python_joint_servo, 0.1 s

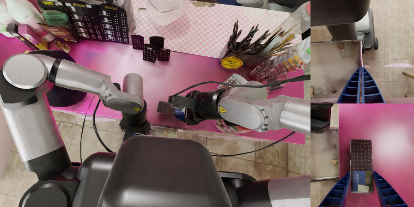R joints 21 -148 -27 -139 34 -22 38, 260 -96 54, 6 46 -89, 100 -8 2, 47. L joints 75 170 83 -123 -58 -66 13, 135 77 -21, -48 3 -88, 7 100 0, 3. Camera 134 -11 718, 21 2 -98, 8 -100 0
right.servo_j([0.375, -2.576, -0.470, -2.423, 0.592, -0.377, 0.659])
right.gripper.move(0.047)
left.servo_j([1.318, 2.961, 1.440, -2.142, -1.013, -1.149, 0.230])
left.gripper.move(0.003)

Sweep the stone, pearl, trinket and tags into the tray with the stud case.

right.servo_j([0.410, -2.571, -0.493, -2.379, 0.583, -0.409, 0.637])
right.gripper.move(0.036)
left.servo_j([1.310, 2.935, 1.441, -2.175, -1.011, -1.149, 0.223])
left.gripper.move(0.000)
